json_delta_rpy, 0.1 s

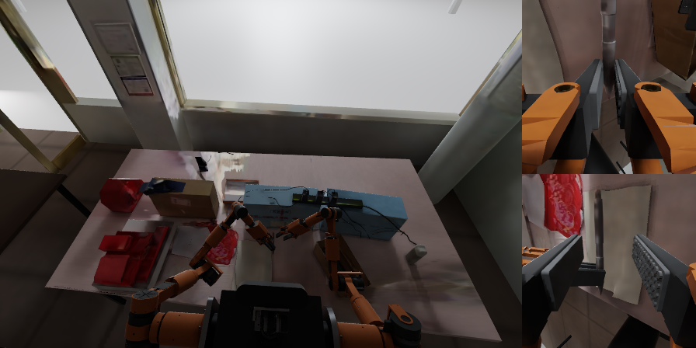R 492 -58 239, 1 58 -82, 0 -82 -58, 42. L 442 -9 209, -25 -56 -79, 1 -82 58, 9. Camera -95 13 1419, 66 4 -75, 6 -100 -1

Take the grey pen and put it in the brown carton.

{"right": {"position": {"x": 0.5, "y": 7.1, "z": -9.4}, "rotation": {"roll": 0.2, "pitch": 0.3, "yaw": -0.1}, "grip": 0.52}, "left": {"position": {"x": 0.3, "y": -2.2, "z": 2.0}, "grip": 0.00}}
